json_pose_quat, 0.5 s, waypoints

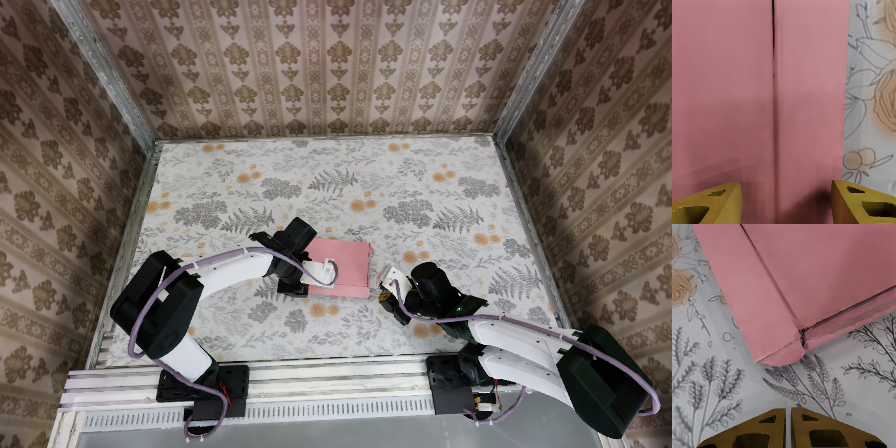R 177 -120 40, 40 60 -69, 83 -56 -1, 0. L 227 77 39, 10 -27 -96, -98 12 -14, 35. Camera -146 25 935, 52 -3 -86, -5 -100 1
{"right": {"position": [0.177, -0.120, 0.040], "rotation": [0.189, -0.813, -0.430, -0.345], "gripper": 0.000}, "left": {"position": [0.227, 0.077, 0.039], "rotation": [0.052, 0.647, -0.748, 0.136], "gripper": 0.035}}

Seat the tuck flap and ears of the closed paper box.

{"right": {"position": [0.177, -0.119, 0.040], "rotation": [0.189, -0.812, -0.430, -0.345]}, "left": {"position": [0.225, 0.077, 0.038], "rotation": [0.038, 0.645, -0.748, 0.152]}}
